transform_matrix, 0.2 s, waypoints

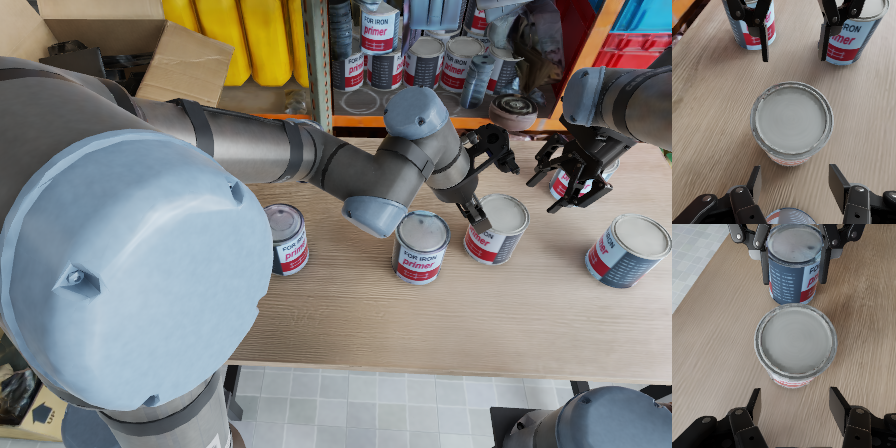R 429 -333 139, -17 47 -87, 94 34 0, 66. L 385 -201 139, 17 -47 -87, -94 -34 0, 65. Camera -109 4 754, 60 6 -80, 6 -100 -3
right matrix: -0.299 0.939 -0.171 0.429 0.814 0.344 0.468 -0.333 0.498 0.001 -0.867 0.139; gripper: 0.066
left matrix: 0.299 -0.939 0.171 0.385 -0.814 -0.344 -0.468 -0.201 0.498 0.001 -0.867 0.139; gripper: 0.065

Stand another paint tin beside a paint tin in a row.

right matrix: -0.297 0.939 -0.173 0.430 0.814 0.343 0.469 -0.329 0.499 -0.002 -0.866 0.116
left matrix: 0.304 -0.936 0.176 0.387 -0.809 -0.352 -0.470 -0.205 0.502 0.000 -0.865 0.117; gripper: 0.066
